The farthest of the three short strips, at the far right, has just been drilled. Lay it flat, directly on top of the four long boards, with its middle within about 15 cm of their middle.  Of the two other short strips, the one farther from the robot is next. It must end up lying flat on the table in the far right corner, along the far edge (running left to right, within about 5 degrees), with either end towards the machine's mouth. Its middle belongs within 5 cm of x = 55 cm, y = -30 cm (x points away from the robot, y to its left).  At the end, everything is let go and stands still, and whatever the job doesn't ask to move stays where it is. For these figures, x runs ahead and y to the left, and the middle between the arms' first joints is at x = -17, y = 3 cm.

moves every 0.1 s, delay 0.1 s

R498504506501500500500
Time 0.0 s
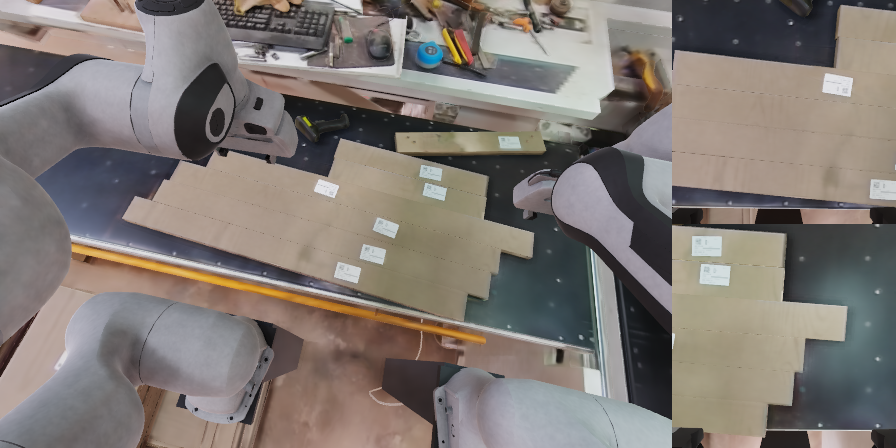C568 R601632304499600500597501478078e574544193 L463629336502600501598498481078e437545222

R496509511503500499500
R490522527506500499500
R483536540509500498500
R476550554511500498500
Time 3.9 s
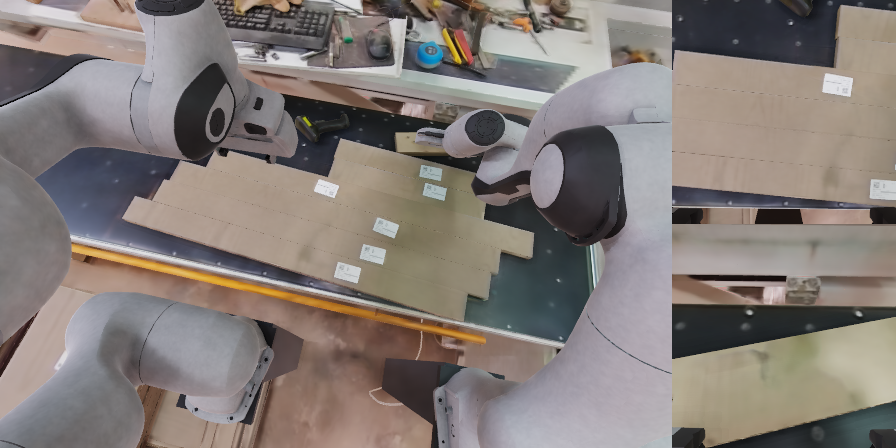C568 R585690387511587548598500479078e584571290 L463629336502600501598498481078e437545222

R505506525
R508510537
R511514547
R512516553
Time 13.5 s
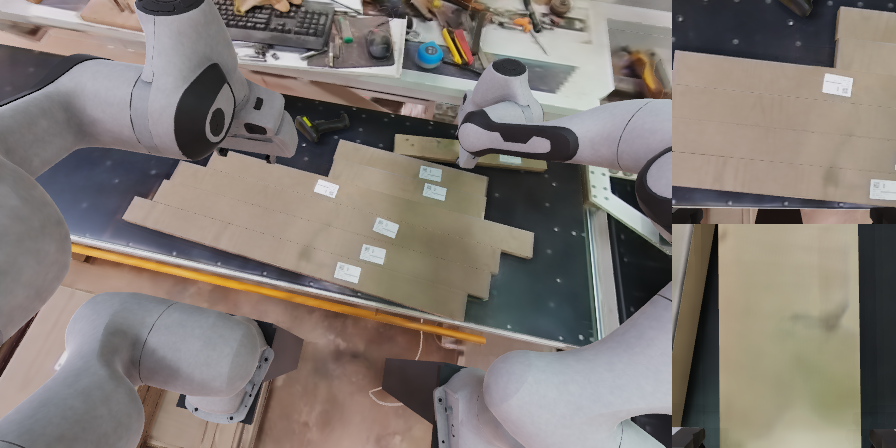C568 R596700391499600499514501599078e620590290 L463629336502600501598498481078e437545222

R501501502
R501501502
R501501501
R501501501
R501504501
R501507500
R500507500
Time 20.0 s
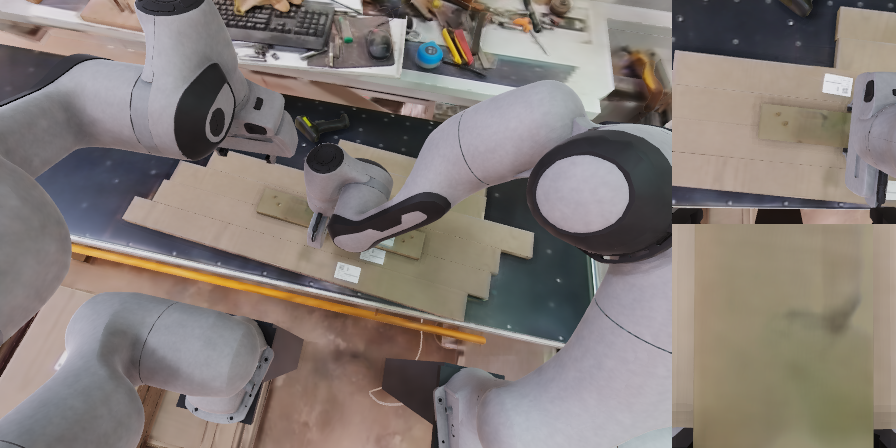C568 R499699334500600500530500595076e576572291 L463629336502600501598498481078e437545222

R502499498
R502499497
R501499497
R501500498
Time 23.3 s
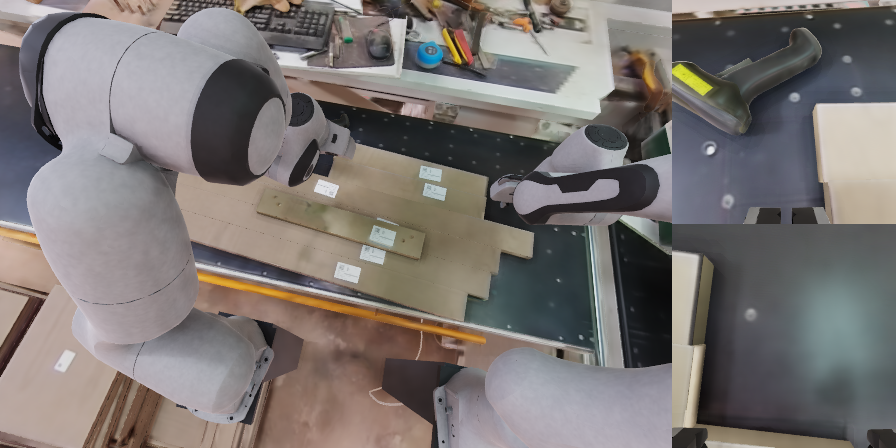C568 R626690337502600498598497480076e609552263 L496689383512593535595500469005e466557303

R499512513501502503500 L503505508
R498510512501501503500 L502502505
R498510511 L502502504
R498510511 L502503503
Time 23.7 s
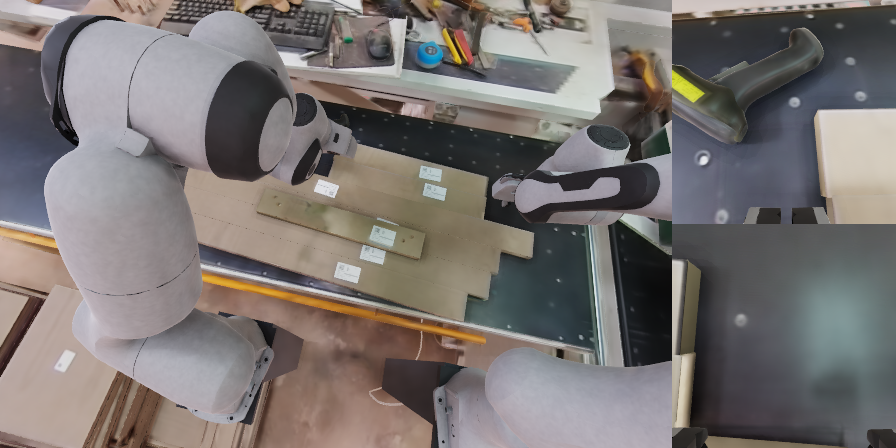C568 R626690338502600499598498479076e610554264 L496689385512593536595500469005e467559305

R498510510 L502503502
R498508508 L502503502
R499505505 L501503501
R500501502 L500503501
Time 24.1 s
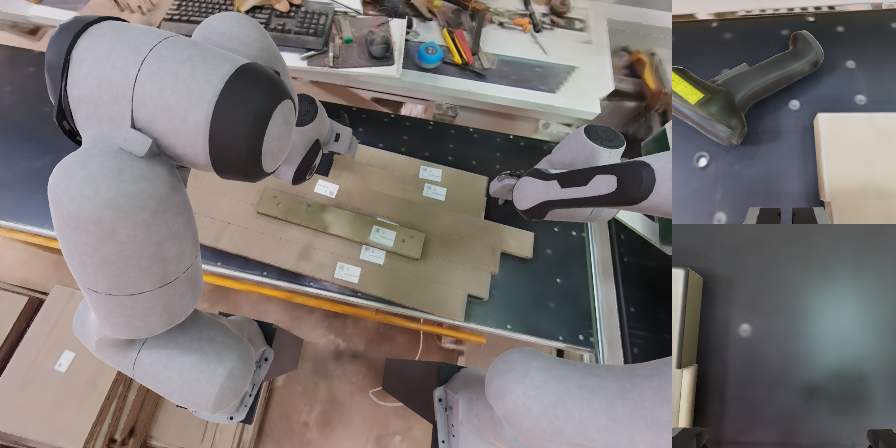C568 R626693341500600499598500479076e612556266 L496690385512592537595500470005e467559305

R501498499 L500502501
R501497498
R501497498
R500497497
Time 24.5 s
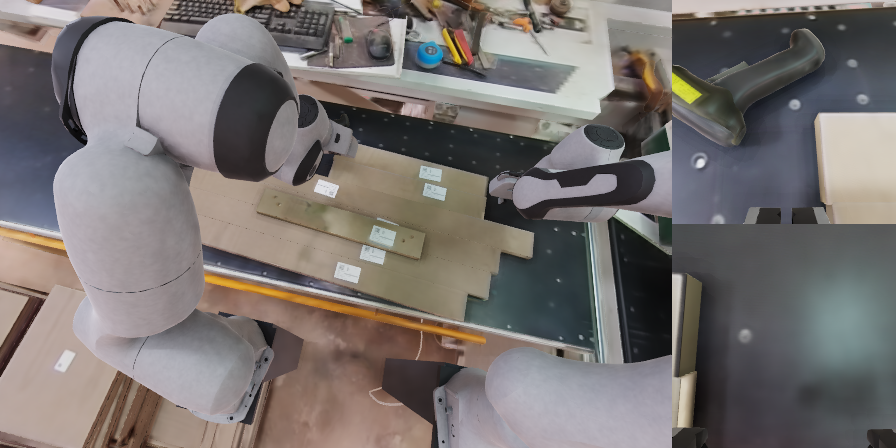C568 R626693341499600500598501478076e613556266 L496690385512592537595500470005e468560306

R500497497
R500497497
R500497497
R500497497
R500497497
R500497497
R499498497
R499498497
R499499498
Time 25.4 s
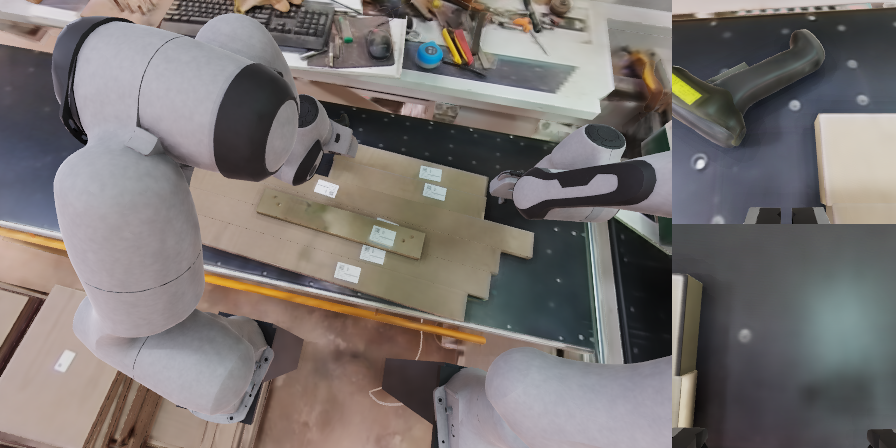C568 R626693341499600500598500478076e612556266 L496690385512592537595500470005e468560306

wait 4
L499502503
L499505507501499500500
L498514515
L498522523
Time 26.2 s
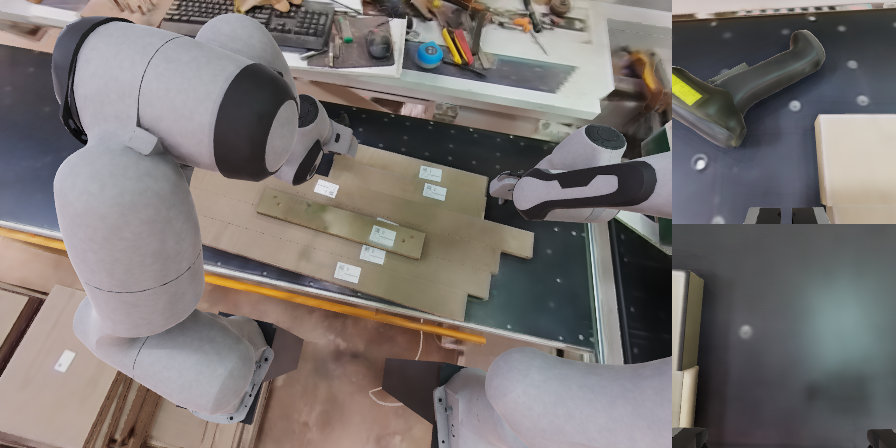C568 R626692340500600499598500478076e612556266 L496691387512592537596500470005e468561307

L499531525500498500500
L499538524
L500536519
L501532514
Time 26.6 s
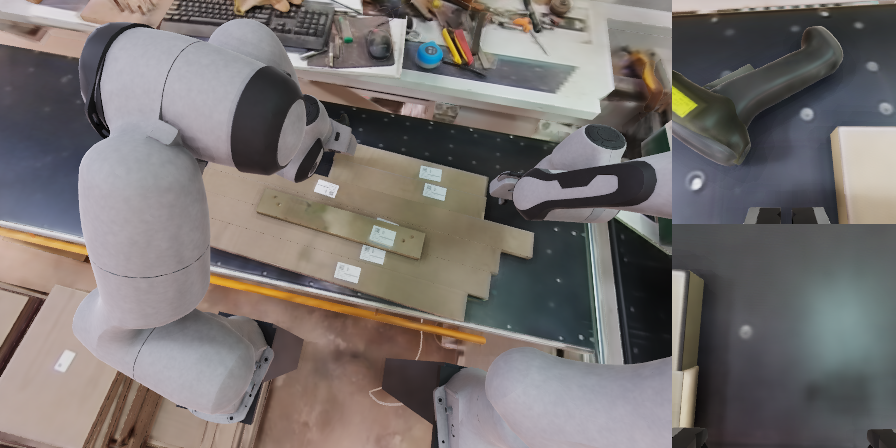C568 R626692340500600499598500478076e612556266 L496699391510592537596501472005e470566312

L501522510
L501512507
L501506506
L501502505
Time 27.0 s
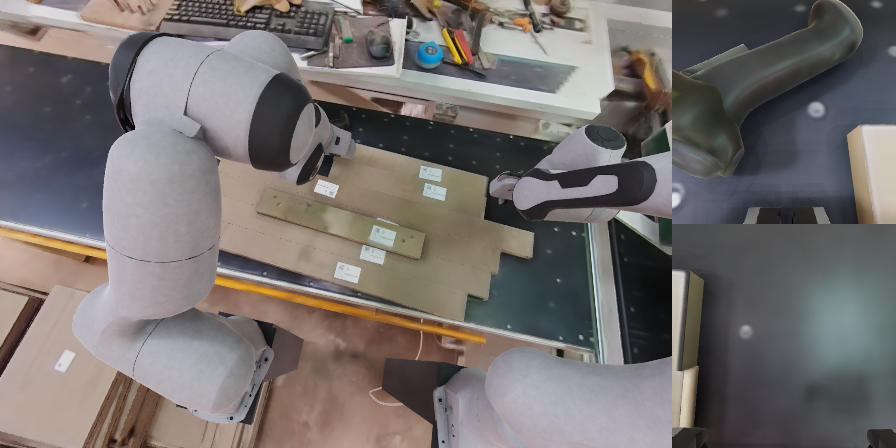C568 R626692340500600499598500478076e612556266 L496703392510592537596501472005e471570315

L500502504
L500502503
L505503501
L510503499
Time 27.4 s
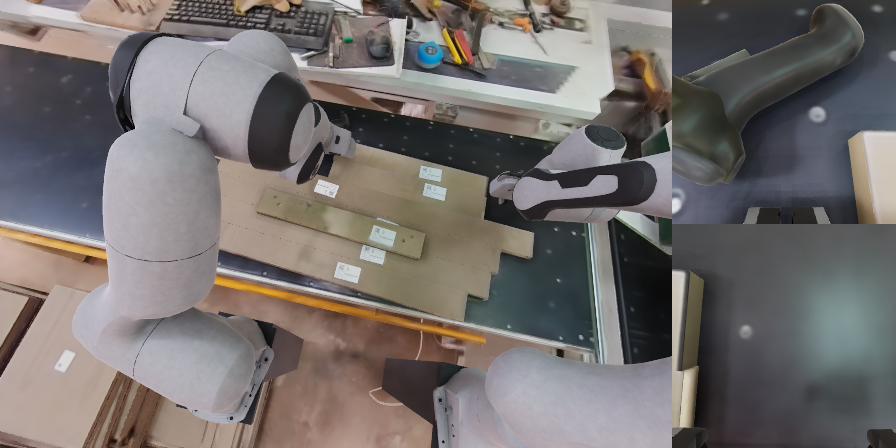C568 R626692340500600499598500478076e612556266 L496703393511592537596500472005e471571315

L521503496
L530502492
L545502488
L555502484
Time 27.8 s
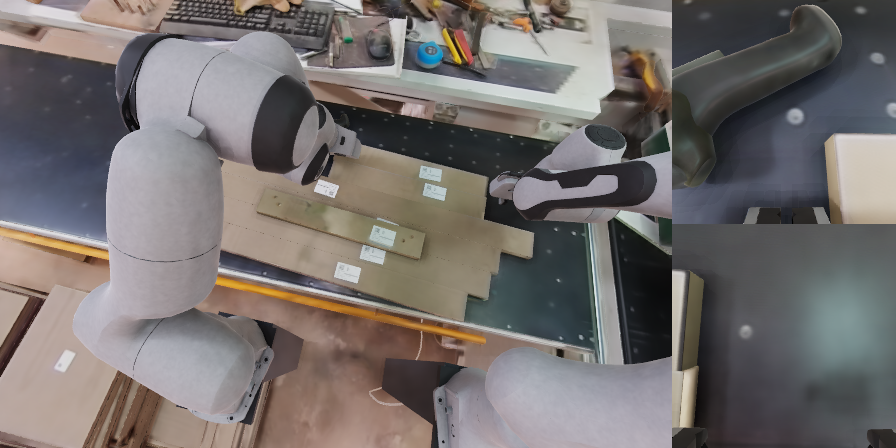C568 R626692340500600499598500478076e612556266 L505702391512592537596498472005e476571313

L562503481500499502500
L566503480
L566503481500498502500
L564503482500498502500
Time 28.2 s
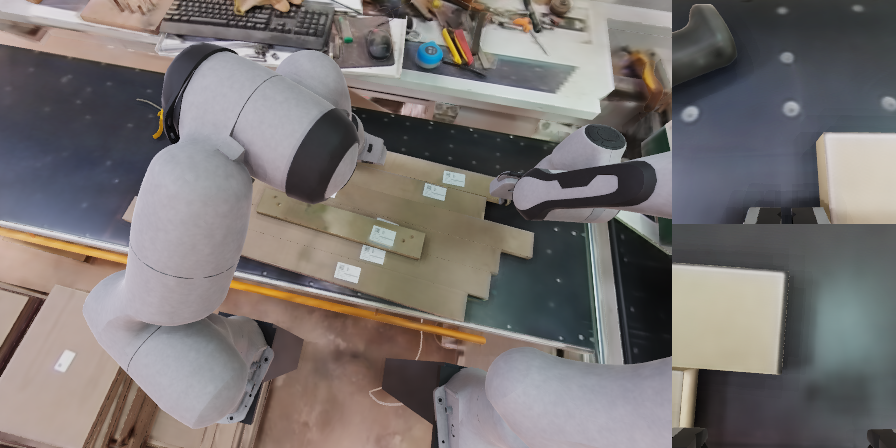C568 R626692340500600499598500478076e612556266 L522702385513592537596498472005e487572307

L562503484500497502500
L561503485500497502500
L562503485500497502500
L563503485500497502500
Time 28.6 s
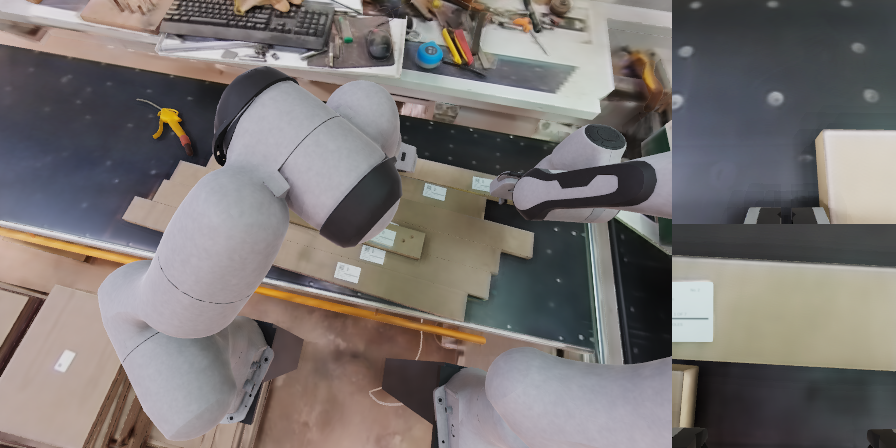C568 R626692340500600499598500478076e612556266 L544703378512592537597498475004e500576297

L559502486500498502500
L555502488501498502500
L541502492501498502500
L529502496501498502500
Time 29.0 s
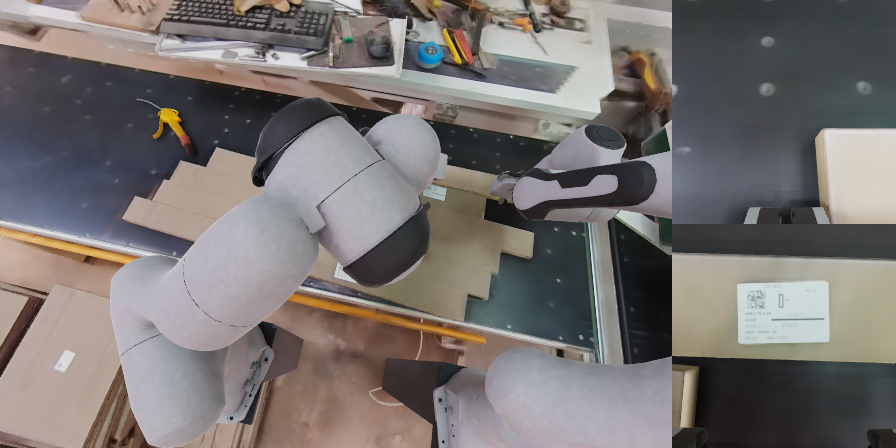C568 R626692341500600500598500478076e612556266 L560703373511592538597498476004e507580290

L515502500
L506501502
L500496503
L497491503
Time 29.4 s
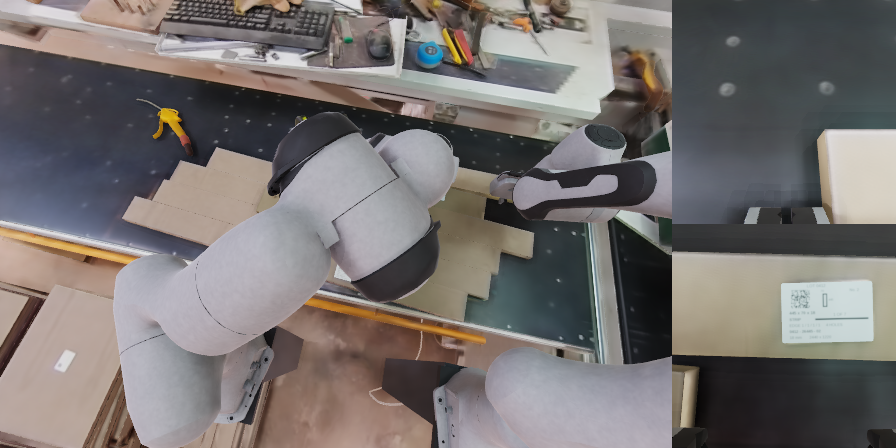C568 R626692341500600500598500478076e612556266 L562703373511592538597499476004e509581288

L493479501
L489468498
L486459489
L483455479
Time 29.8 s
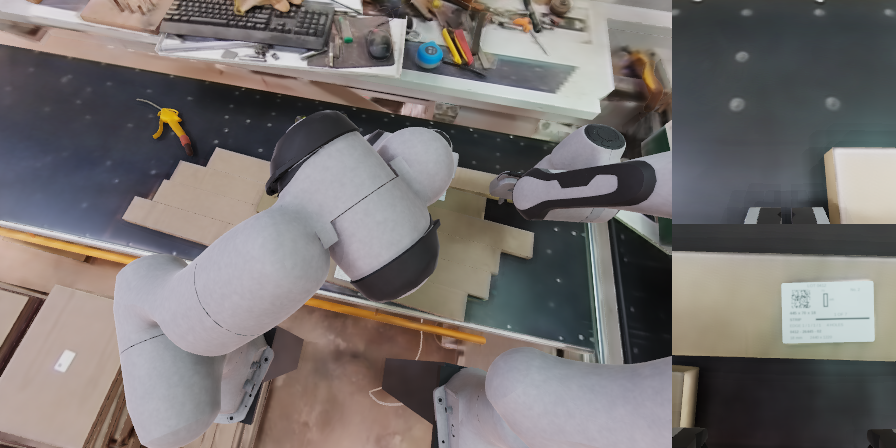C568 R626692341499600499598500478076e612556266 L561699375511591540597499477004e508579287

L483460474498500502500
L483468474497500502500
L486479479497500502500
L488487485498500503500
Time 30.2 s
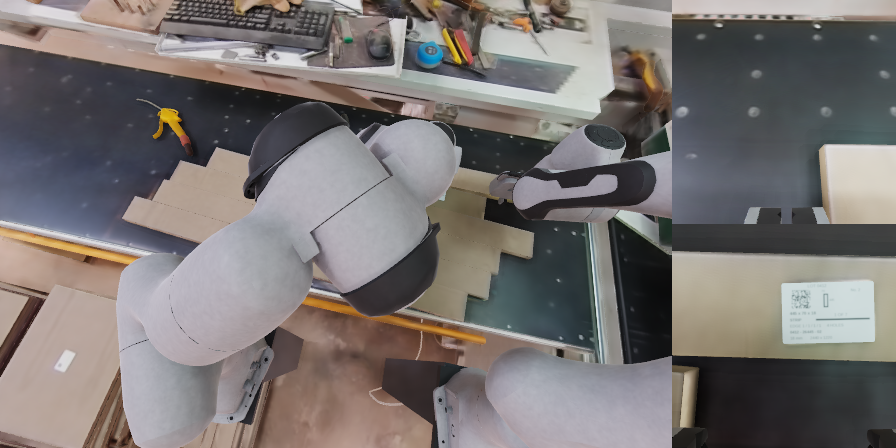C568 R626692341499600499598500478076e612556266 L559690371511591540597498478004e505572283

L490492489498501503500
L492494491498501503500
L493494492
L493494492
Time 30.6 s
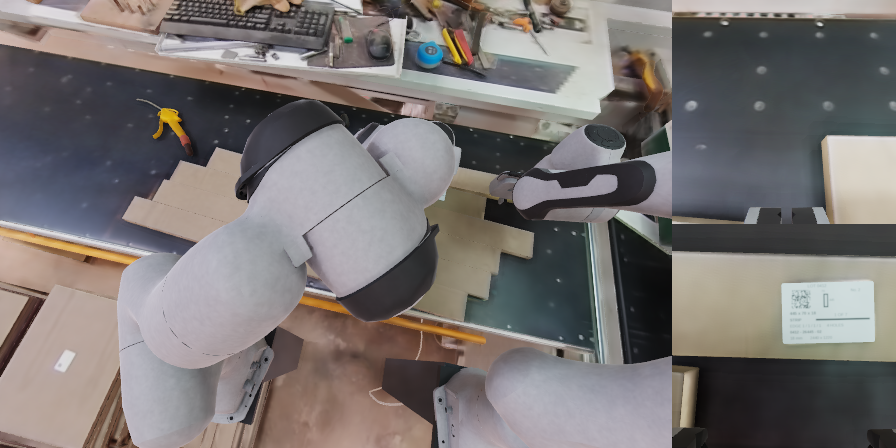C568 R626692341499600499598500478076e612556266 L557690370510592539598499478004e504570282

L494493493
L496494495
L497495497
L498498499
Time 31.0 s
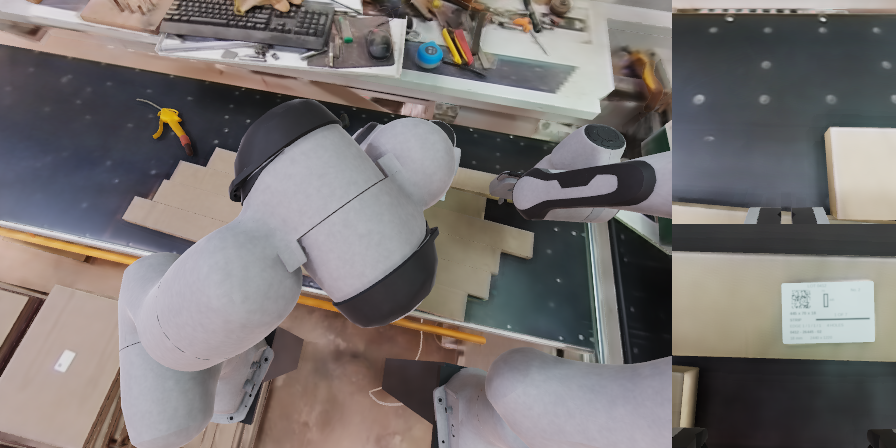C568 R626692341499600499598500478076e612556266 L556688368509592538597500478004e503568281

hold
L500502502
L501502502
L501502502
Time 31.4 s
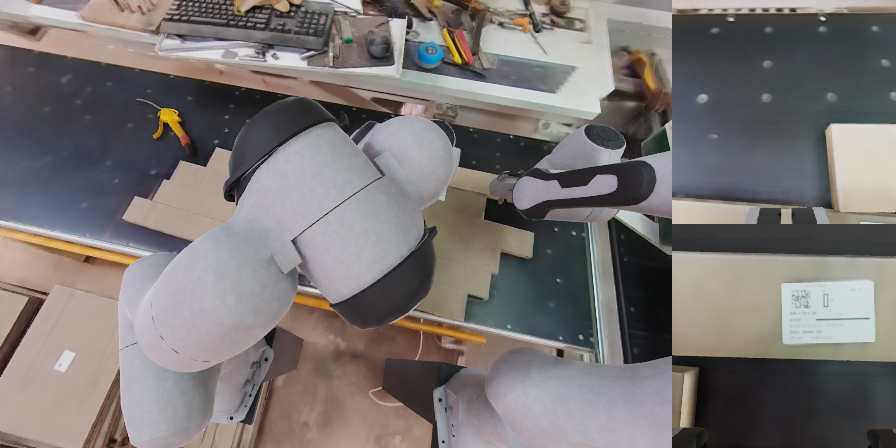C568 R626693341499600499598500478076e612556266 L556688368508592537597500477004e503568281

L501502502
L501502502
L501502502
L501502502
L501502502
L501502502
L501502502
L501502502
L502501502
L502501502
L502501502
L502501502
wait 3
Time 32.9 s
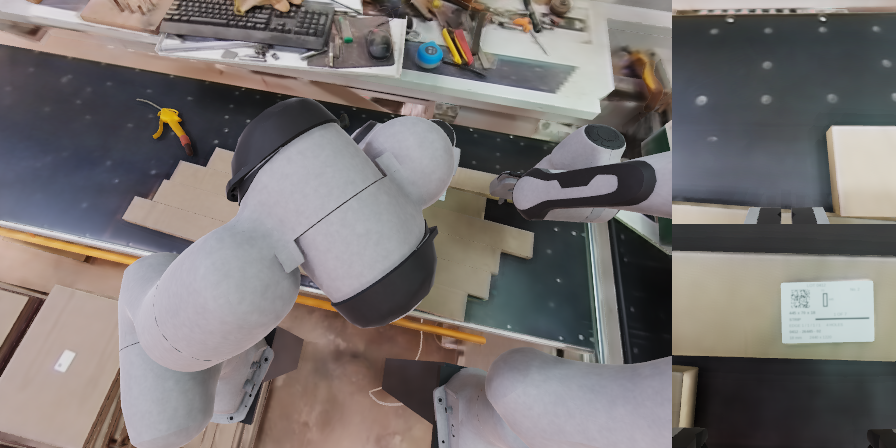C568 R626693341499600499598500478076e612556266 L556688369508592538597501477004e503568281

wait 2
R500506501 L493496498
R500512502 L486492496498499500500
R500523503 L466482492494499501515
R500532505 L448472487490500501515
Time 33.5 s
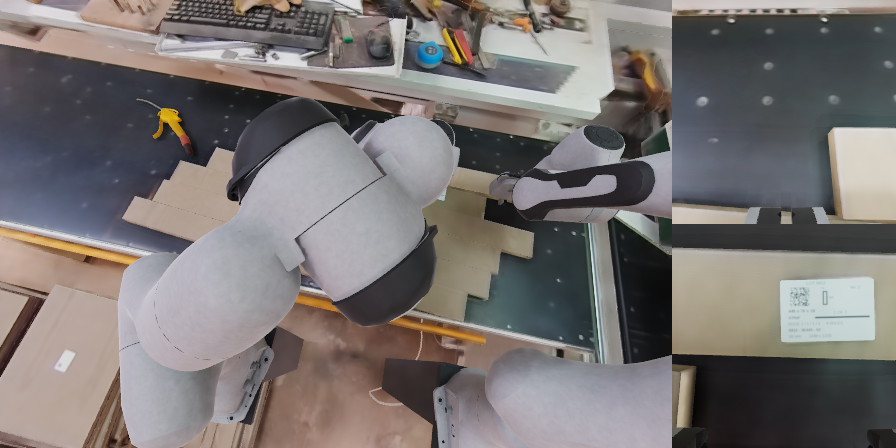C568 R626695340500600498598500480076e613558268 L553688370507593537597501478016e500565282

R500534506 L431461481487500502523
R499533507 L422453476484500502513
R499523507502503500500 L419449470483500501522
R499514506503503500500 L419449467483500501513
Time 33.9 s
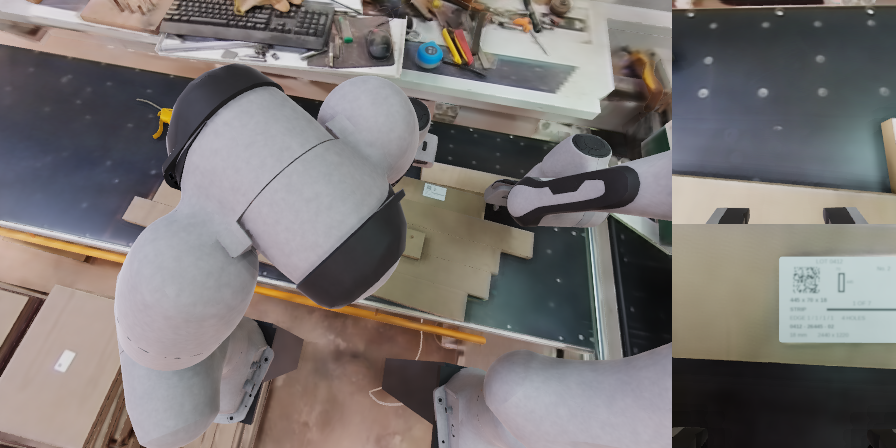C568 R626703340499600497598500481076e615561272 L535680369504596527598502479038e488557282

R499506506503503499500 L420452466483500501522
R499501505503503499500 L421455465483500501514
R499500504503503499500 L425459466484501501521
R498500504502503499500 L428461467485501500512
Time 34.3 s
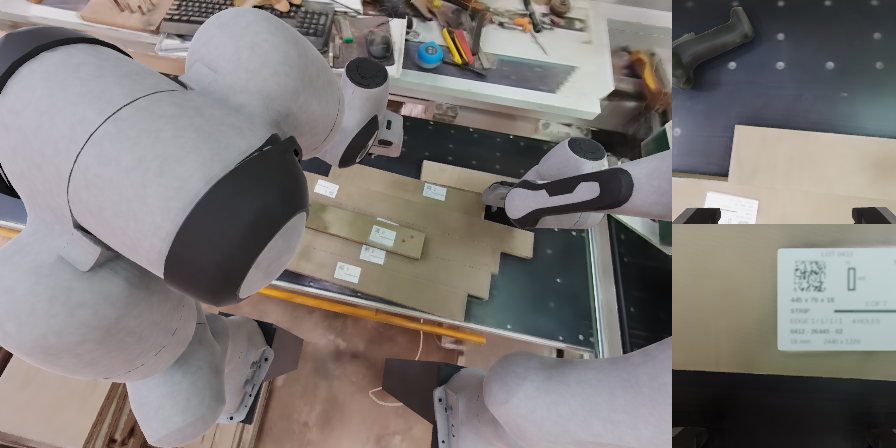C568 R626704341500600498598500480076e615563273 L512666365500599512598503479065e468545278

R499501506 L444470470487501499512
R500501509 L459477472490501499505
R503502517 L478488476493501499500
R506502524 L490496479495501499500
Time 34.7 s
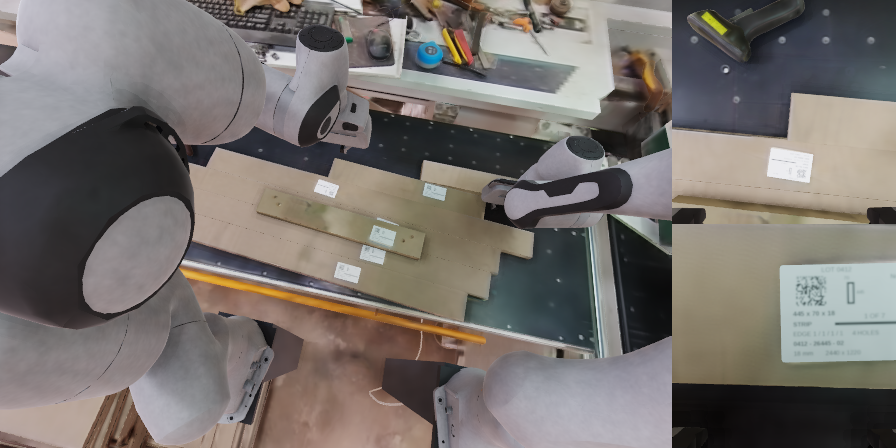C568 R626703344501600500598499478076e615564274 L496657362499600503598501480076e454540274

R508503535 L497501482496501499500
R509504543 L498503484497501499500
R509505550 L498502485497501499500
R509505555 L498502486497501499500
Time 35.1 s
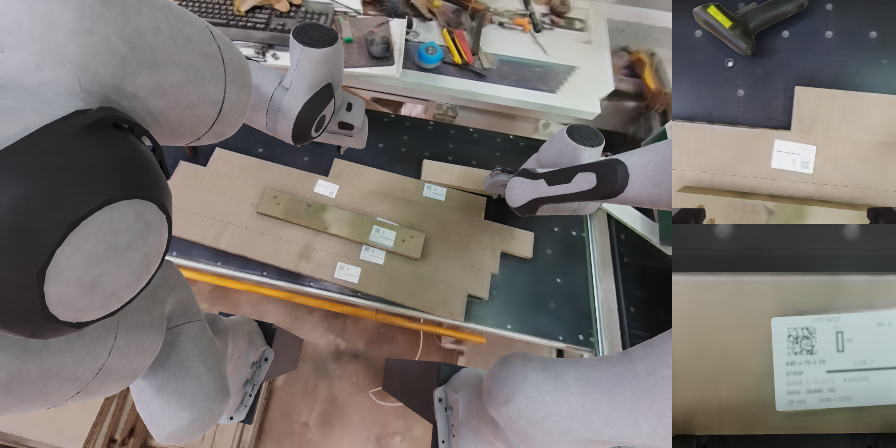C568 R630703355503600500598497479076e616568278 L496658361499600502598501480076e452540272

R508505556499500503500 L499500487
R508505556499500504500 L500498490
R508505554499500504500 L501497494
R508504553499500504500 L500497497
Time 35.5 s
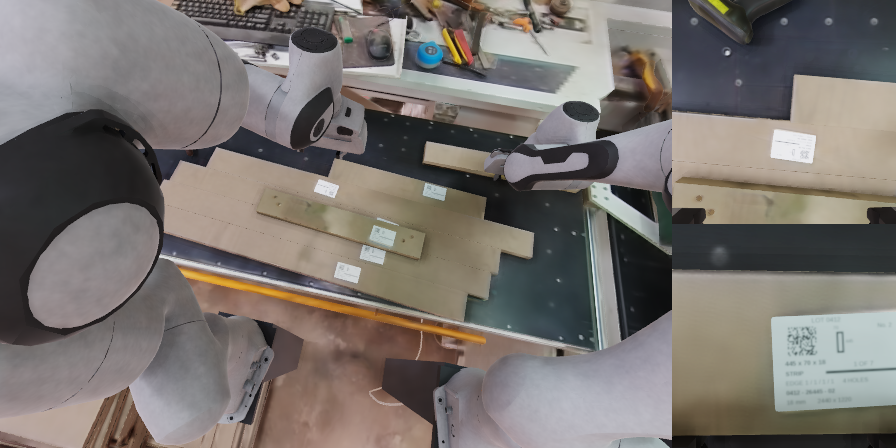C568 R634703370503600500597497478076e618576283 L496658358500600500598500479076e451540272

R507504551499499504500
R507503548499499504500
R504503539500499504500 L500502502
R503503530500499504500 L501502502
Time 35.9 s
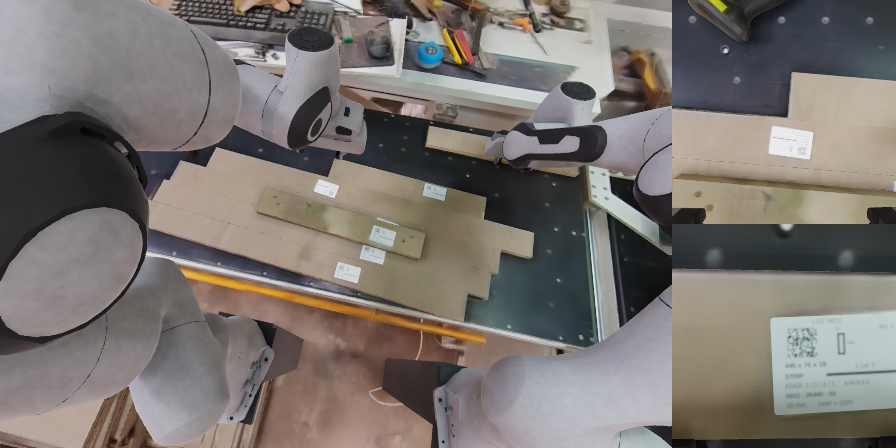C568 R636704382504600500597496477076e618583288 L496657357501600500598499479076e450539271

R500502519499498505500 L501502502
R499501510499498505500 L501502502
R498499506499498505500 L500502502
R497499504499498505500 L500502502
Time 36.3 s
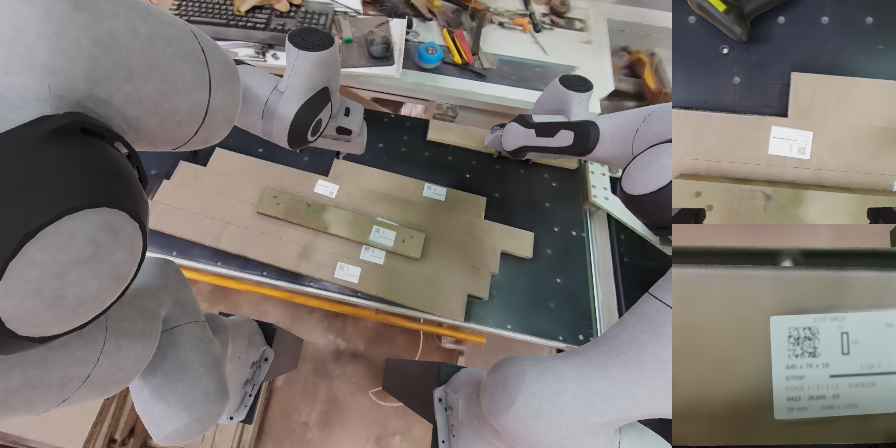C568 R637705385504600500597496477076e618586290 L496657357501600500598499479076e450539271

R496498503499498504500 L500502502
R496498503499498504500e498501501 L500502502
R497498503500499504500 L500502502
R498499502 L500502502
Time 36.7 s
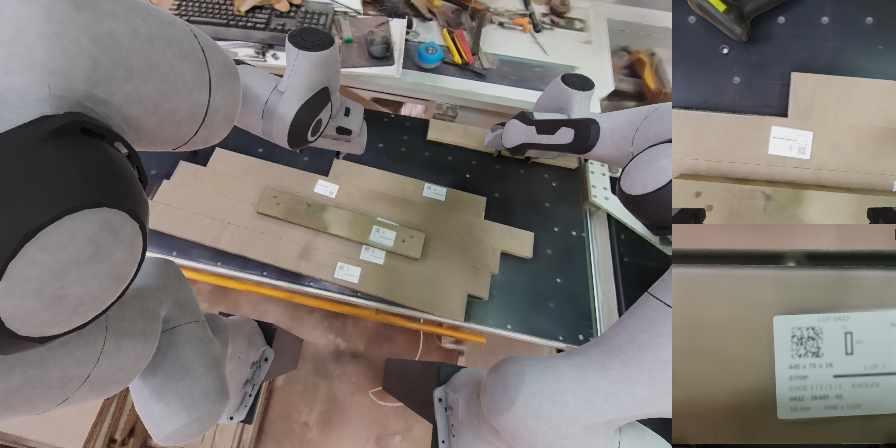C568 R637704386500600500598500478076e618587290 L496657357500600500598499479076e450539271

L500502502
L501501502
L501500502
L501500502
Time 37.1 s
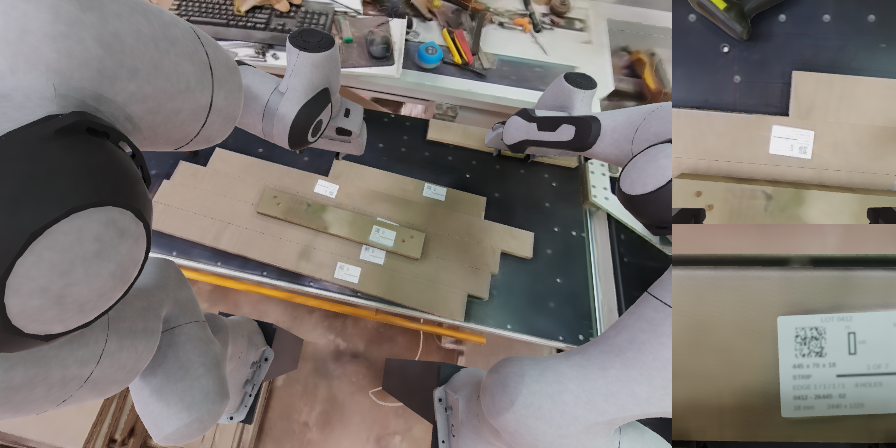C568 R636704386500600500598500478076e618587290 L495658357500600499598500479076e450540271

L501499502
L501499502
hold
hold
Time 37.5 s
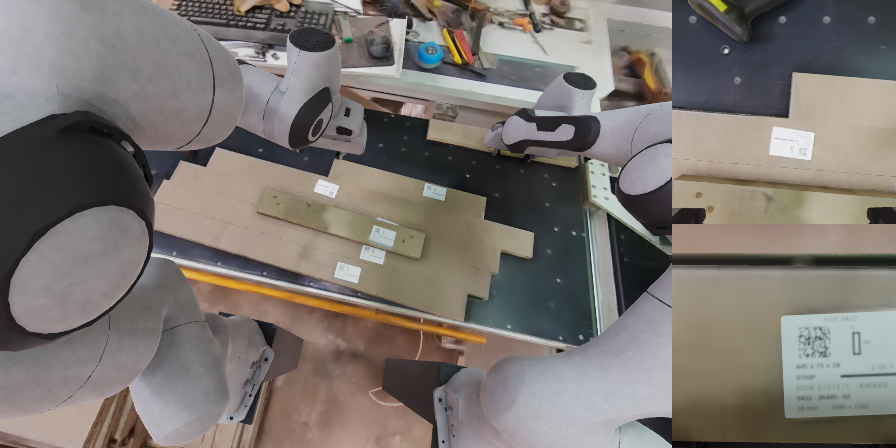C568 R636704386499600500598501478076e618587290 L496658358500600500598500479076e450540271

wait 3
R500495494
R499490488
R496471477
R494453465
R492435457
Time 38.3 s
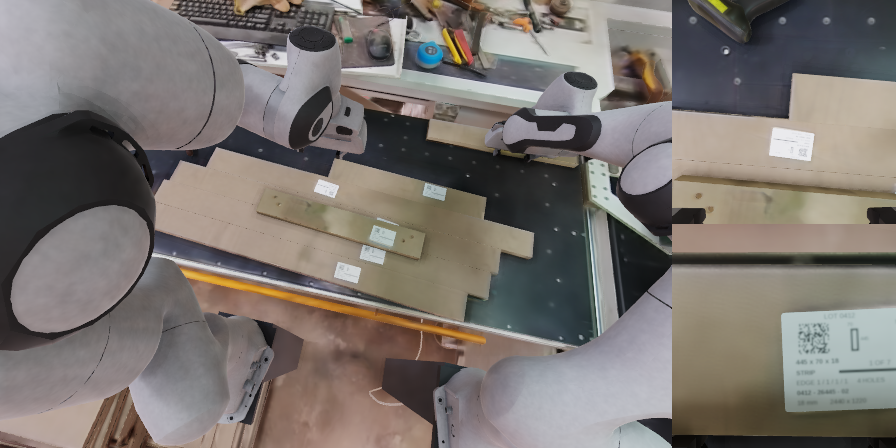C568 R636700384499600500597501478076e617581287 L496658358500600500598500479076e450540272

R491424452
R492434455
R493450459
R494472468
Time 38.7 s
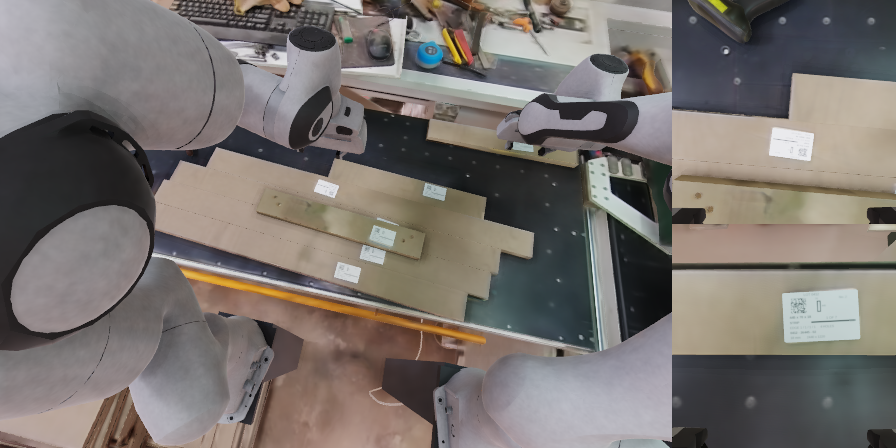C568 R634681377500600501597500478076e615569279 L496658358500600500598500479076e450540272

R494488476
R495498482
R497500486
R498499488
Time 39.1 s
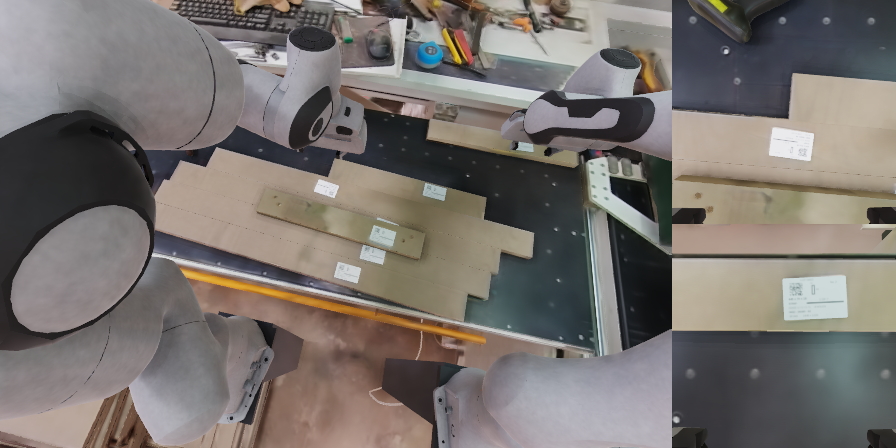C568 R634680374500600500598500478076e614565276 L496658358500600500598500479076e450540272

R499497490
R499496491
R499496493
R499496495
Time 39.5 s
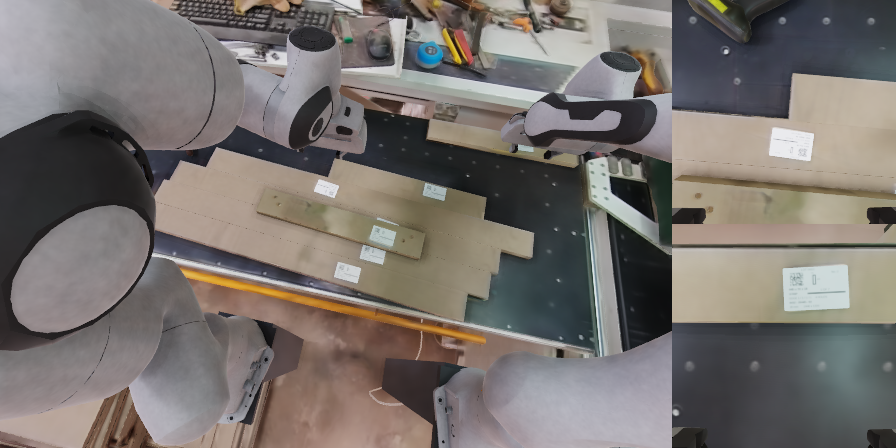C568 R633680372499600499598501478076e614564275 L496658358500600500598500479076e450540272

R499497498
hold
hold
R500502502
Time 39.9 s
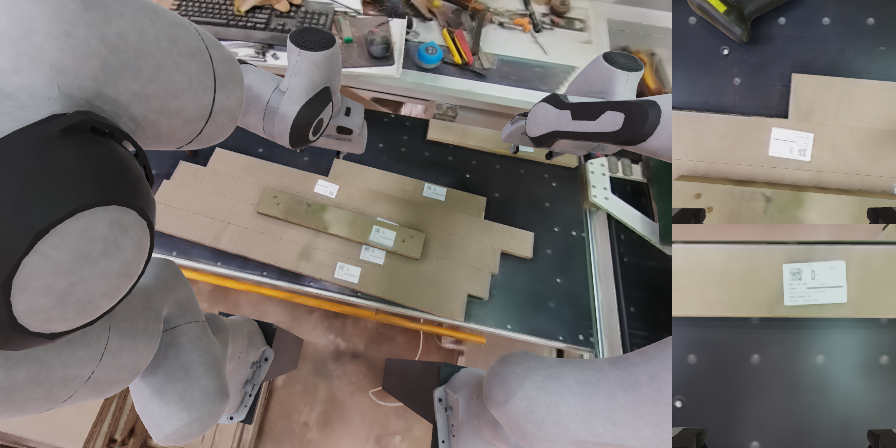C568 R633679371500600500598500478076e613563274 L496658358500600500598500479076e450540272

R501502502
R501502502
R501502502
R501502502
R501502502
R501502502
R501502502
R501502502
R501502502
R501502502
R501502502
R501502502
R501501502
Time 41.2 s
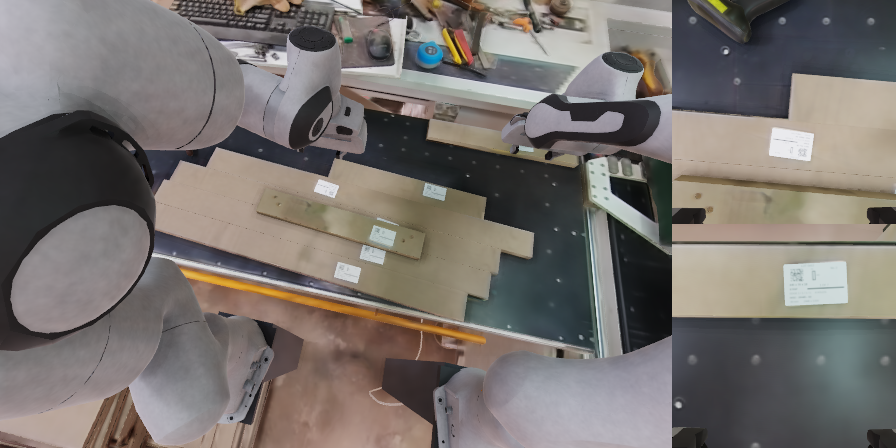C568 R633679371499600500598501478076e614563274 L496658358500600500598500479076e450540272

hold
hold
hold
hold
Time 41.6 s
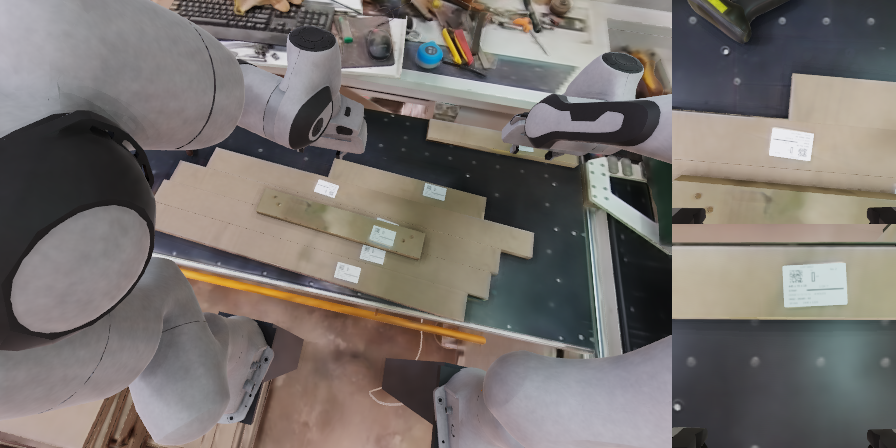C568 R633679372499600500598501478076e614563275 L496658358500600500598500479076e450540272

hold
hold
hold
hold
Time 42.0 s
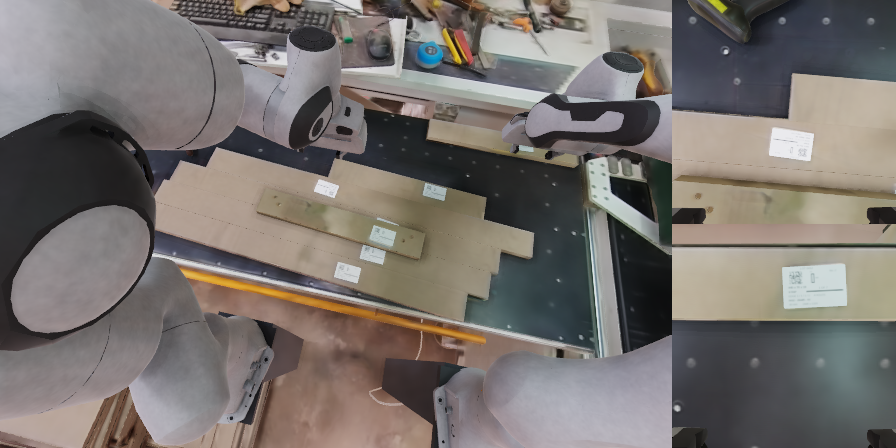C568 R633679372499600500598501478076e614563275 L496658358500600500598500479076e450540272

hold
hold
hold
hold
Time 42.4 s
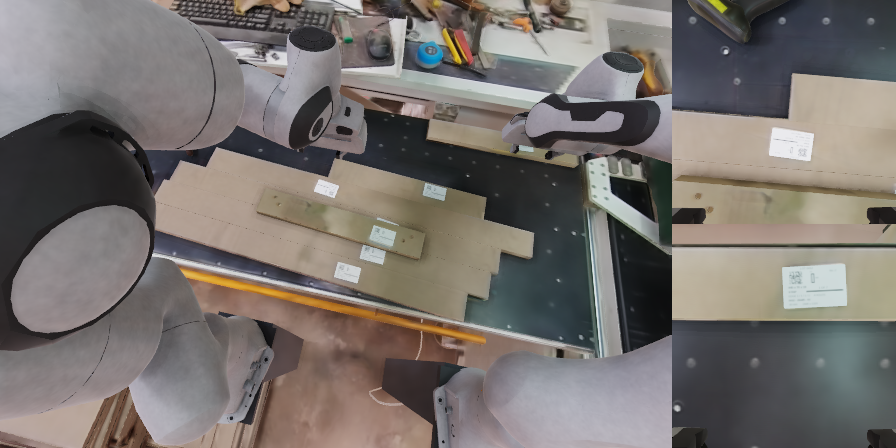C568 R633679372499600500598501478076e614563275 L496658358500600500598500479076e450540272

hold
hold
hold
hold
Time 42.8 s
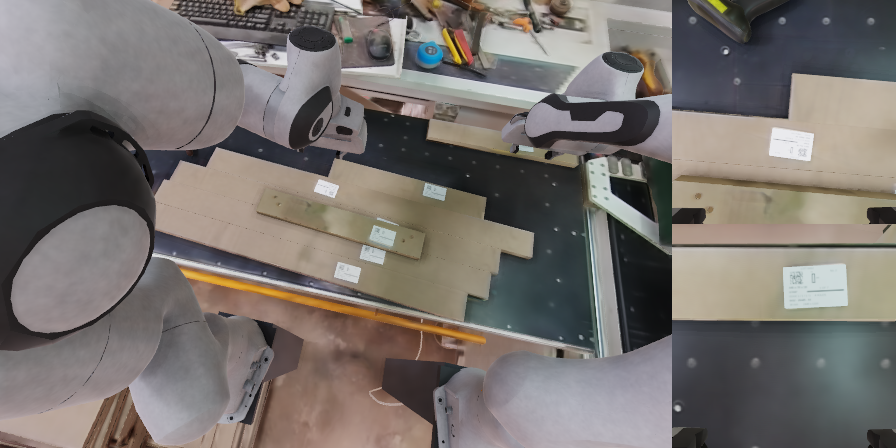C568 R633679372499600500598501478076e614563275 L496658358500600500598500479076e450540272

done
